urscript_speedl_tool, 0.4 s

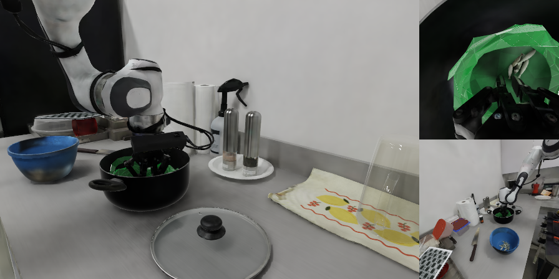R -165 343 665, -1 100 0, -88 -1 -48, 20. Camera 368, 1 29 96, 100 -2 0

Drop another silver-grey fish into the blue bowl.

speedl(in_tool([0.001, 0.000, 0.011, 0.00, 0.00, 0.00]), a=5)
rq_move(196)
